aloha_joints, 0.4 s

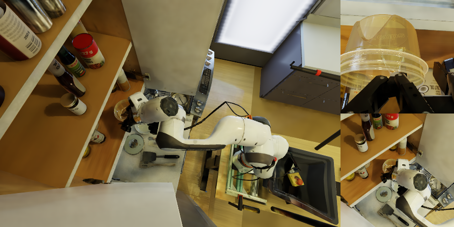R joints 2 16 3 -70 0 131 -1, 796 61 611, 69 6 -73, -9 100 0, 43. Camera 506 251 1352, 9 -35 -93, -97 -25 0
[0.027, 0.274, 0.051, -1.227, 0.005, 2.280, -0.024, 0.49]

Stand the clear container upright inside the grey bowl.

[0.032, 0.280, 0.050, -1.225, 0.001, 2.308, -0.009, 0.49]
